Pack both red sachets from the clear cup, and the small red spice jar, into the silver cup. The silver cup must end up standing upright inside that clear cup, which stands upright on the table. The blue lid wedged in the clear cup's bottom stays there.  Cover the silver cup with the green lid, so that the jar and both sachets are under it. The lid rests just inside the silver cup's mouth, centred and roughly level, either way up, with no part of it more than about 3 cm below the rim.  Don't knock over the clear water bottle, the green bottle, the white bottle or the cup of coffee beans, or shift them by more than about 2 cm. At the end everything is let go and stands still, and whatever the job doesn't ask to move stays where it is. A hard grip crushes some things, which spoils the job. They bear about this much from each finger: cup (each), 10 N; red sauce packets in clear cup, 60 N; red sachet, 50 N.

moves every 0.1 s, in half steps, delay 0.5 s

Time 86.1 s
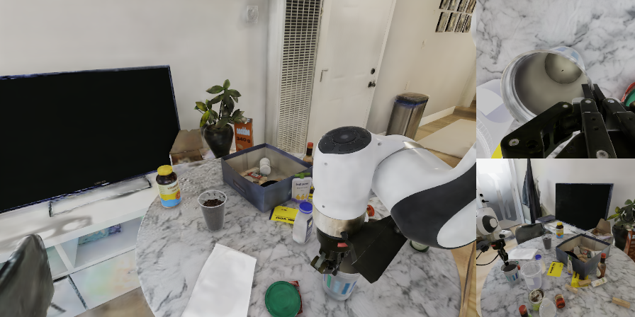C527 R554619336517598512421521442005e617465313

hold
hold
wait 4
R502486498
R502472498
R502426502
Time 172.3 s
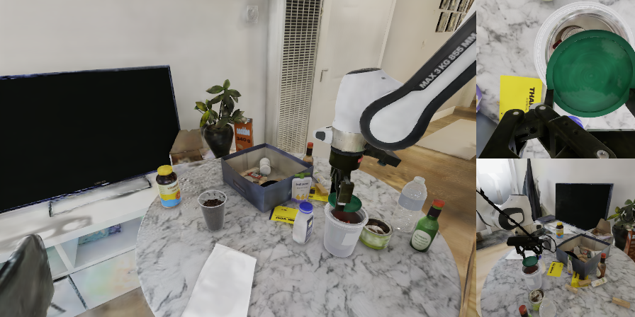C527 R569604379500600500480500402075e634460322

R520522495508500503490
R514522498508500503490
R510522501508500503490
R506524503508500503490
R504520503506500503490
R503518506506502501490
R503516506506502501490
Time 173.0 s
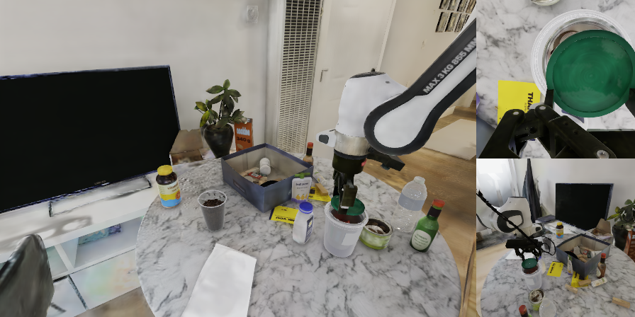C527 R571607377500600500479500402075e634460322

R501514506506502501490
R501512506506502501490
R501508508506502501490
R501506508506502501490
R501504508506502503514
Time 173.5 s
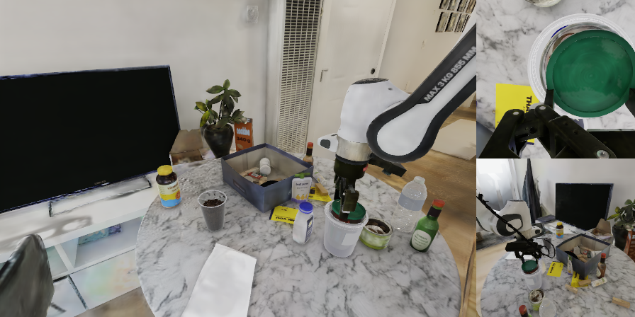C527 R572609377500600500480500402075e633461324

R501504506506502501514
R504504501504502501514
R504502499502502500508
hold
hold
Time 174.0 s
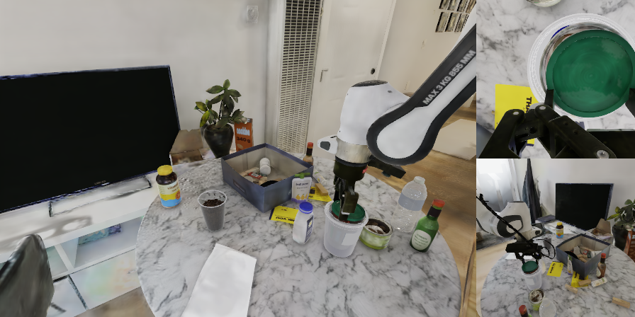C527 R572611377500600501480501402075e632461324

hold
hold
hold
hold
hold
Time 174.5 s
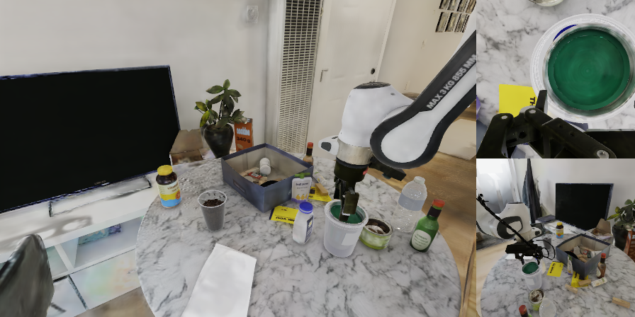C527 R572611378499600503479503402088e632461325

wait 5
R500482500500500500460
R500468498498500500460
R500468498498500500460
R501476494496500499460
R503484492494500497460
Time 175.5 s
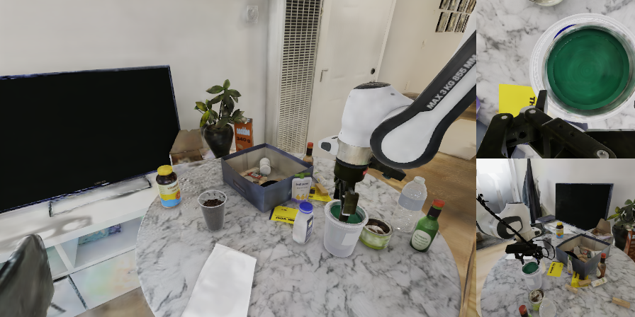C527 R572611378499600503479503402088e632461324

R505492489492500497460
R503496490492498497460
R499496490492498497460
R497504492492498499468
R494512497494498499477
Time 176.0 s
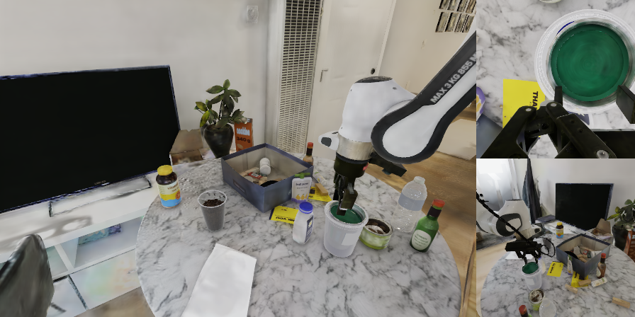C527 R572608378498600504479504402055e634460323

R496522499498498498486
R496530501498498498495
R494534501
R492532503
R491532505
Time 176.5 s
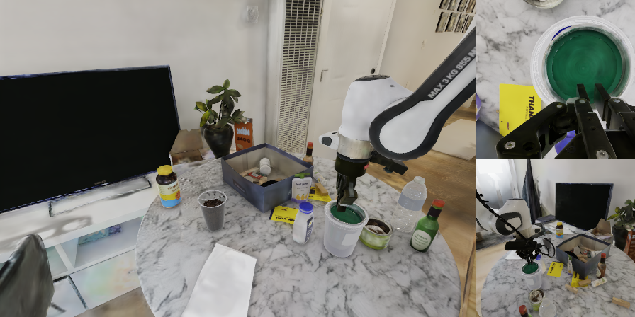C527 R572608377500600501478501402010e634460322

R489532507
R489530509
R489528509
R487526510
R489522509
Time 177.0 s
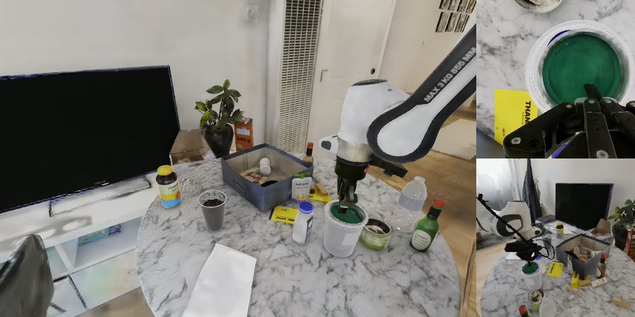C527 R573610376501600499478499402000e633461324

R491522509
R491522509
R491522509
R491520509
R493520507
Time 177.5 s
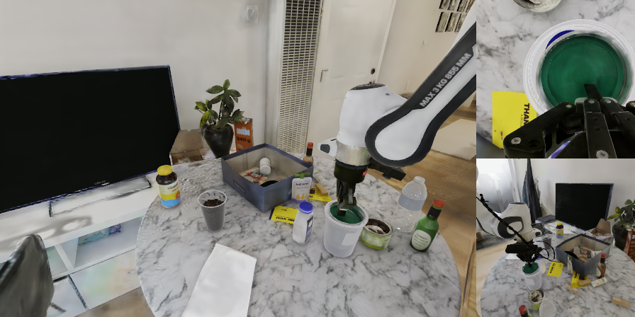C527 R573612376501600499478499402000e631462325

R497520504
R500518502
R500518502
R500518502
R500518502
R500518502
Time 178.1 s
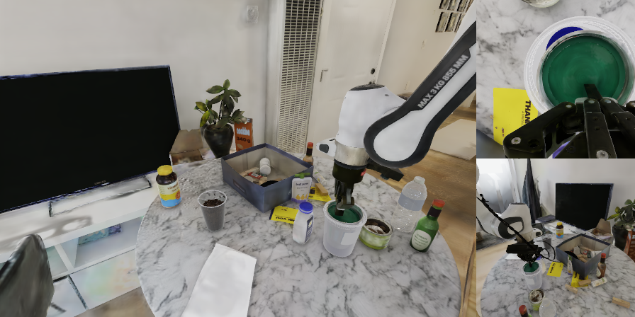C527 R572613377500600500478500402000e631462325

R500518502
R500518502
R500518502
R500518502
R500472502
R500428502
R524408497
R549398492
R573398485
R592406480
R578432480500500500540
R556456481500500502540
R536476481498500502540
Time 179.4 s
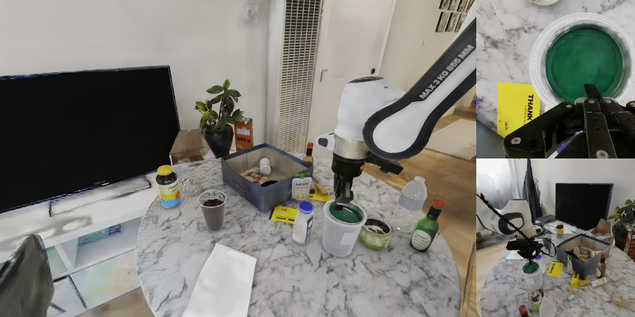C527 R572605378501600500479500402000e635460321

R524488485498500500540
R521492489498500500540
R517492492498500500540
R515492494498500500540
R512490496498500500540
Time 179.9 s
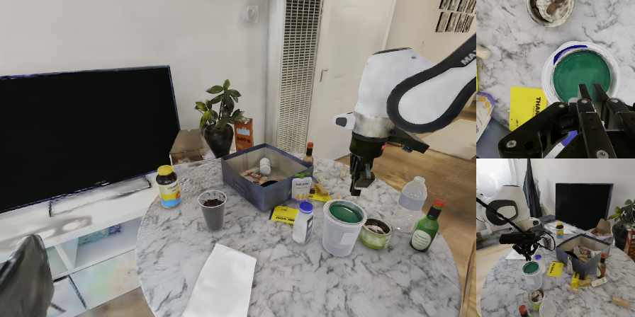C527 R580595377500600501479501402015e645456312

R508492499500500500535
R502496500500500500527
R500500500500500500518
R498502500500500500510
R498504500
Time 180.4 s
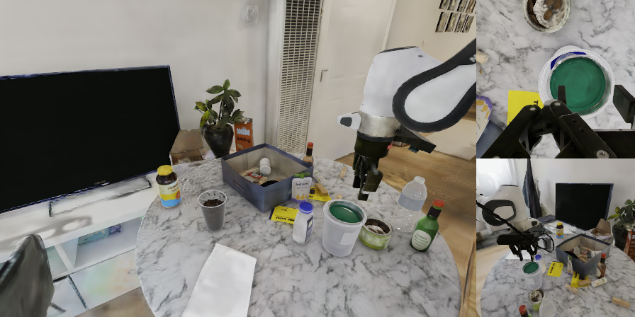C527 R582594375500600500479500402057e647456310

R498504502
R498504502
R498502502
R498502502
R498502502
